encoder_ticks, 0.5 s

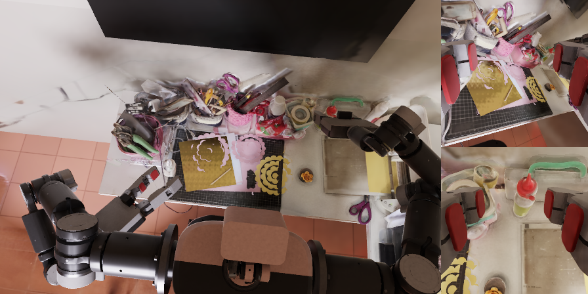R joints -25 67 -147 98 -143 95 52, 556 -308 198, 58 0 -81, 2 -100 1, 88. L joints -123 -47 77 115 -86 109 -154, 258 252 230, 79 -56 -24, -36 -75 55, 106. Camera 6 58 1296, 33 2 -94, 11 -99 1
1762,2813,379,3161,419,3132,2641,88,644,1509,2923,3359,1065,3292,295,106

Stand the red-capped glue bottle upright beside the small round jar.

1703,2694,436,3197,491,3038,2491,105,641,1511,2924,3357,1065,3294,293,106
